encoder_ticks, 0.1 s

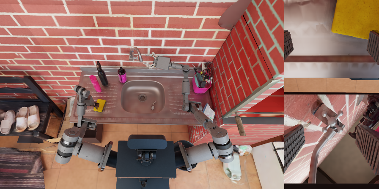R joints -39 98 123 -56 68 76 65, 709 -5 282, 36 92 -14, -76 20 -62, 61. L joints 44 93 -99 -108 -21 149 -28, 378 429 57, 1 -1 -100, -1 -100 1, 81. Camera -137 24 1246, 48 0 -88, 1 -100 1
1607,3158,3446,1416,2823,2911,2785,61,2544,3104,921,815,1805,3738,1733,81

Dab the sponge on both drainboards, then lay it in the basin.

1603,3159,3448,1416,2824,2909,2782,63,2564,3115,963,775,1811,3681,1763,81
